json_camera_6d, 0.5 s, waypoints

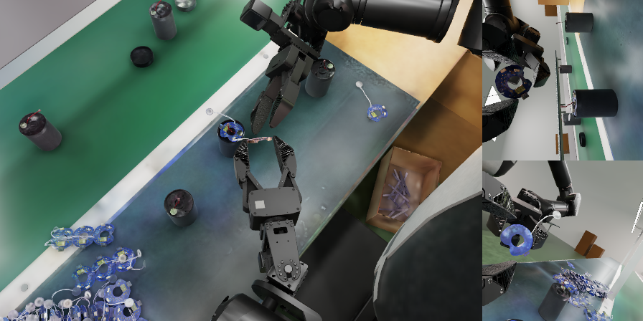R 42 -61 689, -37 88 -30, -44 11 89, 59. L 36 -34 681, -12 -82 56, -99 9 -8, 48. Camera 792, 0 -39 -92
{"right": {"position": [0.042, -0.061, 0.689], "rotation": [-0.819, -0.459, -0.345, -0.439, 0.114, 0.891], "gripper": 0.059}, "left": {"position": [0.036, -0.034, 0.681], "rotation": [-0.018, 0.565, 0.825, -0.993, 0.088, -0.082], "gripper": 0.048}}

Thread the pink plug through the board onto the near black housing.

{"right": {"position": [0.043, -0.067, 0.691], "rotation": [-0.819, -0.457, -0.346, -0.439, 0.112, 0.892], "gripper": 0.060}, "left": {"position": [0.036, -0.034, 0.681], "rotation": [-0.018, 0.566, 0.824, -0.993, 0.089, -0.082], "gripper": 0.043}}
